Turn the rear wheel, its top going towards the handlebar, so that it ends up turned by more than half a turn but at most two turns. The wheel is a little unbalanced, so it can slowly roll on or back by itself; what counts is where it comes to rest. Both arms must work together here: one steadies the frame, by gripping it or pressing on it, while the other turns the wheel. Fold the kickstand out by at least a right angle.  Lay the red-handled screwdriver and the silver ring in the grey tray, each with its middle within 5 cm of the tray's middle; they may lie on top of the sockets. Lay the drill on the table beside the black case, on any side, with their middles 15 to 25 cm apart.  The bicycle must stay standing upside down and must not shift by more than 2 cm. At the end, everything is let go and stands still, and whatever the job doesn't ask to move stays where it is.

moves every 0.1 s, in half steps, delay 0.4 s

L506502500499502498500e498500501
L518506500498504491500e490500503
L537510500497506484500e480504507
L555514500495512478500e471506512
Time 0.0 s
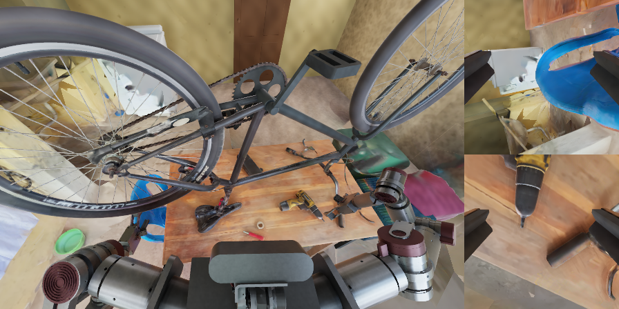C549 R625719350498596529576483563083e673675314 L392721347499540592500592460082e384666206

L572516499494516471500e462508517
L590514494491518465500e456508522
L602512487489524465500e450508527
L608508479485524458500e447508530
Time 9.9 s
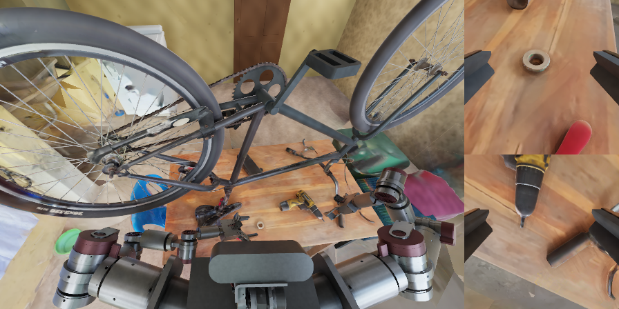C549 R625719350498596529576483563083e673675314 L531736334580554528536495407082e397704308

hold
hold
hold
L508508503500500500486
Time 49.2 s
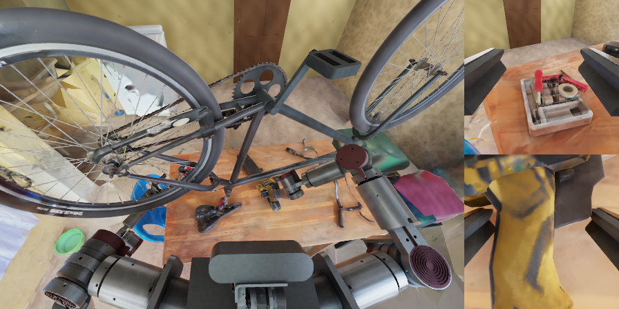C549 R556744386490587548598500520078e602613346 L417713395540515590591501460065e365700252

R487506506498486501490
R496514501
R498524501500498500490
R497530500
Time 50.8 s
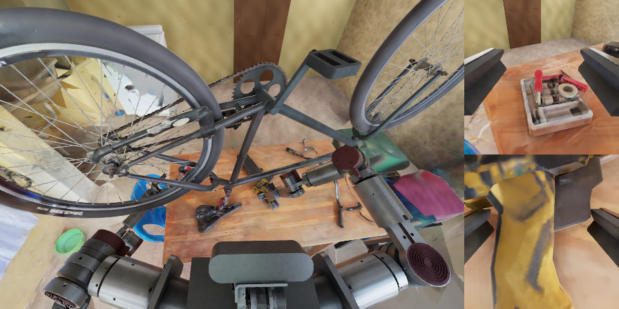C549 R551750389479586546591500541081e604618348 L417713395540515590591501460065e365700252

R517430467
R519428455
R523426441
R514454467
R503484497
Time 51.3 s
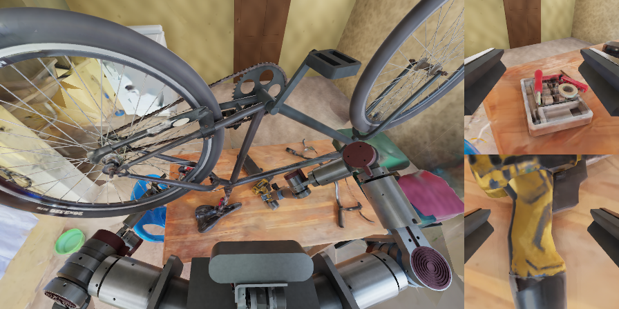C549 R554738381479587545591500542081e607607344 L417713395540515590591501460065e365700252

hold
hold
hold
R491502487496496501500e504502502
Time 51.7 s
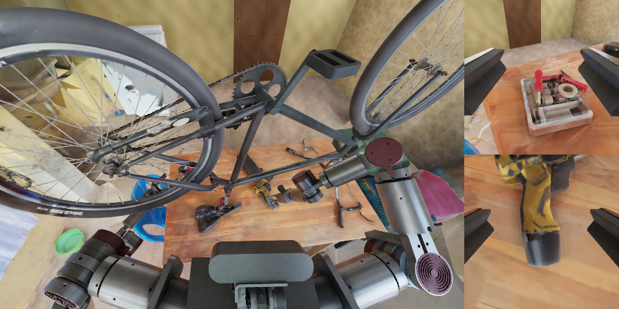C549 R557729374479587545591500541081e610598340 L417713395540515590591501460065e365700252

R467510449488490505500e516514510
R439510407479484513500e532530520
R416500374472476519500e546542524
R398474359470470526500e559552523
R390444362473468533500e566558522
R395416380477468538500e568558515
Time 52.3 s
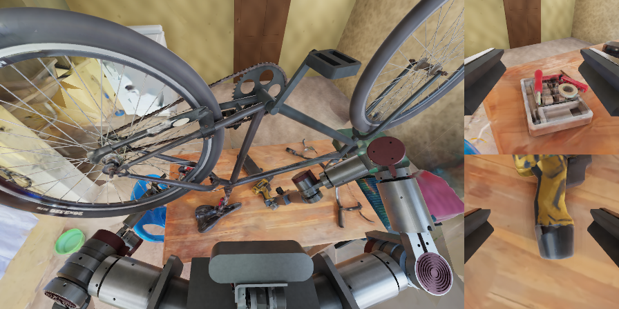C549 R552730367474588540588505547081e613601341 L417713395540515590591501460065e365700252

R406394402484470540500e569556510
R425388430491478539500e561552503
R445396457497482534500e552542500
R464414476501486526500e540532497
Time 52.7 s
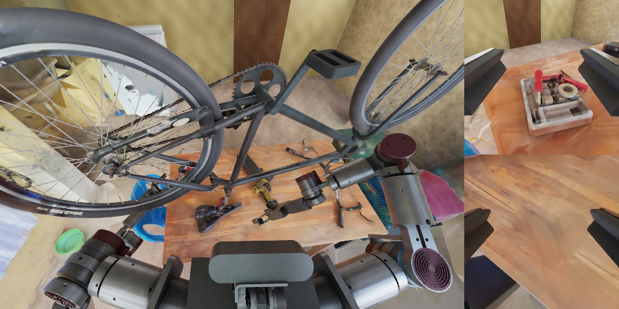C549 R530722337450586513570531564081e624611346 L417713395540515590591501460065e365700252

R481446490500494516500e524518498
R494480500e510508499
R500498500
hold
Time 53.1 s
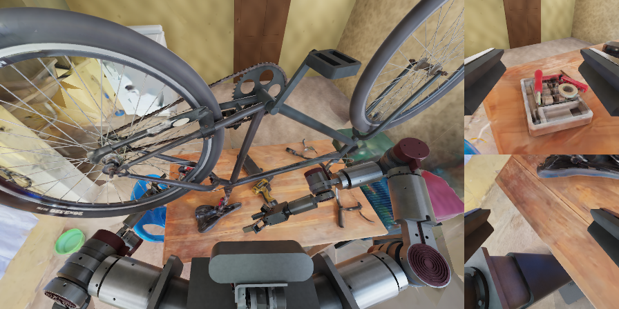C549 R514700323428570497546550574081e636620347 L417713395540515590591501460065e365700252

hold
hold
R497498500e500502500
R493488501501498504500e506510500
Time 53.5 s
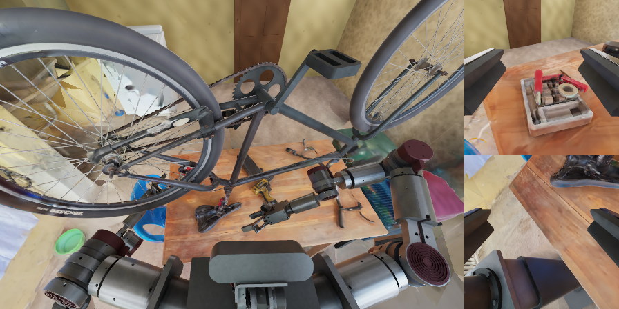C549 R513695322425566496542552575081e639623346 L417713395540515590591501460065e365700252

R484476503503494510500e513522500
R479468510504494517500e520532499
R477460517505494522500e527540498
R478452527508496522500e530546495
R481448540511498525500e533552493
R487448553515498527500e536552487
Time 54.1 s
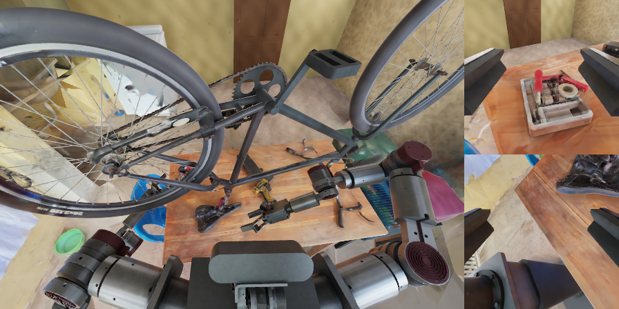C549 R510690323421561495535552578081e641627346 L417713395540515590591501460065e365700252

R496450564518502524500e538550483
R505454574518506521500e538550480
R512460582523508520500e539546478
R520468585523512517500e539540475
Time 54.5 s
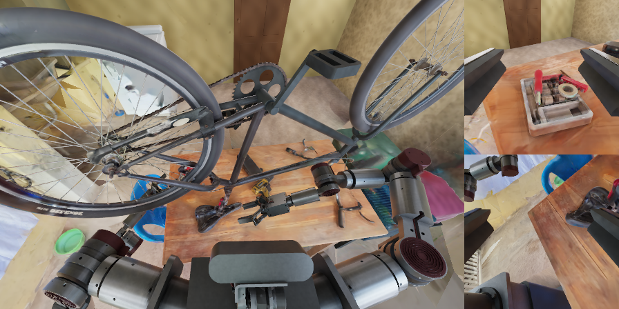C549 R506680329412547496523549584081e647635345 L417713395540515590591501460065e365700252

R529476583523512515500e536534474
R533482579522512510500e533530474
R531488571518512506500e527524477
R528494558517510504500e523516481
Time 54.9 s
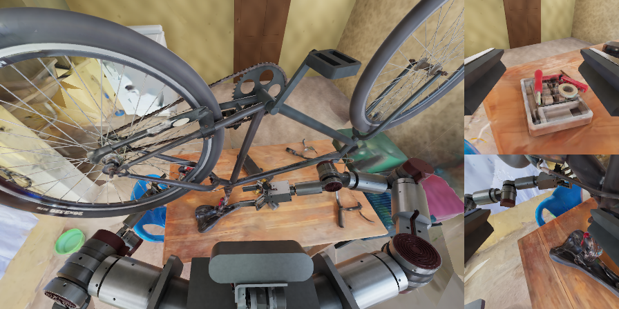C549 R506670344405532506518537591081e654645341 L417713395540515590591501460065e365700252

R524496543513508502500e518510484
R515500524506506500500e511506491
R506502508e505502496
R501500502
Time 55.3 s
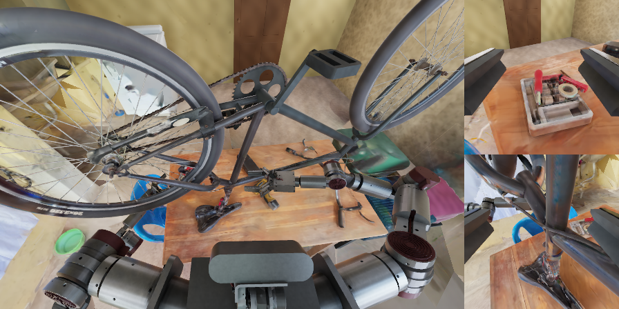C549 R512665360404523518523522595081e661650336 L417713395540515590591501460065e365700252

hold
hold
hold
R491494502501500502489 L500500500500500500460
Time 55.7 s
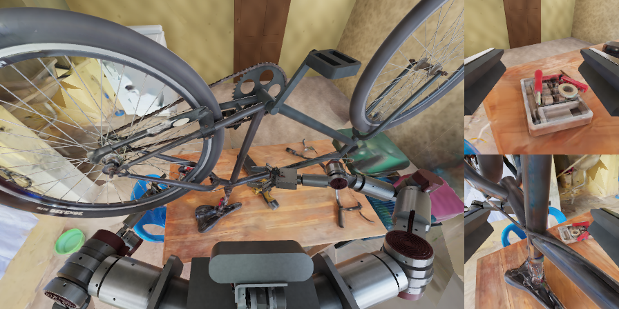C549 R515665364405522522526519595081e663652335 L417713395540515590591501460065e365700252

R483488504501500502489 L500500500500500500460
R481486503500498500492 L500500500500500500460
R483486501 L500500500500500500466
R484488503 L500500500500500500480
R484488503
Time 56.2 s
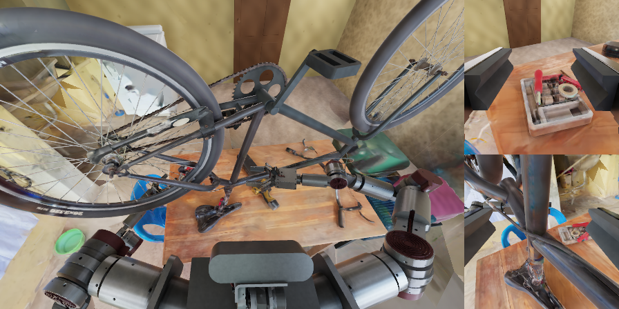C549 R514664365405521522526519595075e662652335 L417713395540515590591501460044e365700252

R486488502
R487490500
R490492501
R490492501
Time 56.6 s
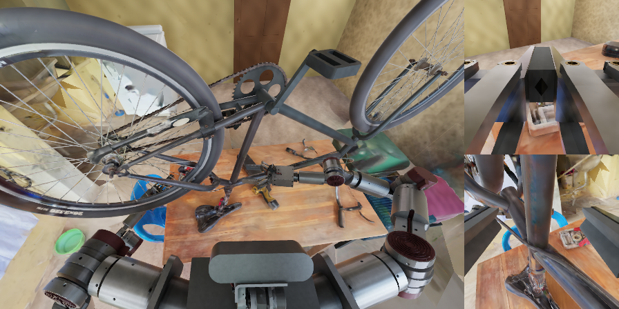C549 R510662366405521522526519595071e658651338 L417713395540515590591501460000e365700252

R491492502501500502487
R493494501501500502487
R494496502500500500491e495484504
R494494502e495484504
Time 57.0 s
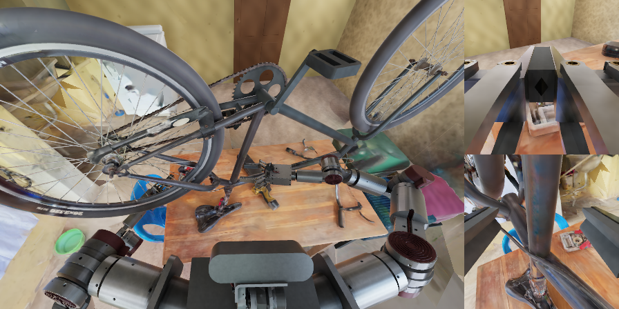C549 R508660366405521522526519595071e656650340 L417713395540515590591501460000e365700252

R494494502
R496496501
R496496501
R496496501
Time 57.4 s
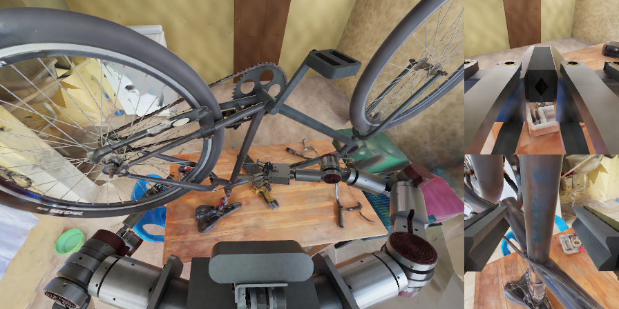C549 R507659367405520522526518595058e655649340 L417713395540515590591501460000e365700252

R496496501
R496496501
R496496501
R497496503
